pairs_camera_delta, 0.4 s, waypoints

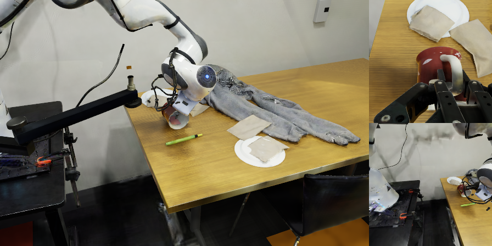R -23 -77 1338, -27 19 95, 94 -18 30, 24. Camera 779, 1 -83 -55

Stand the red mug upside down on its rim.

position x=-16 y=-13 z=-6 rotation rx=-37.8 ry=+6.7 rz=-12.7 grip=-1
